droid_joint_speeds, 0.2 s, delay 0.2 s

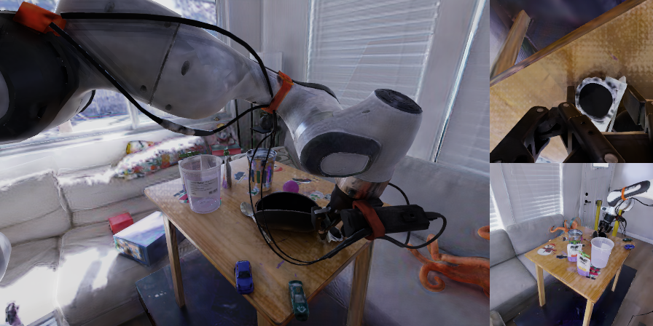R joints -24 20 -6 -98 24 118 -95, 613 -257 16, 20 27 -94, -81 58 -1, 53. Camera 133 -456 400, 64 66 -39, 71 -71 -2

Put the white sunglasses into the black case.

[0.00, 0.00, 0.00, 0.00, 0.00, 0.00, 0.00, 0.40]
